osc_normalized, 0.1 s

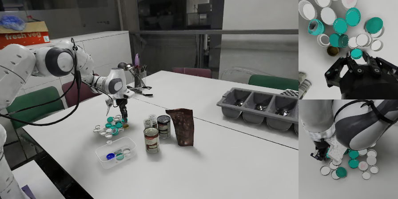R 687 220 14, 0 -1 -100, 45 89 -1, 47. Camera 47 -666 633, 64 64 -42, 68 -73 -8

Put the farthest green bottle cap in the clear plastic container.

[0.000, 0.000, 0.000, 0.000, 0.000, 0.000, 0.84]
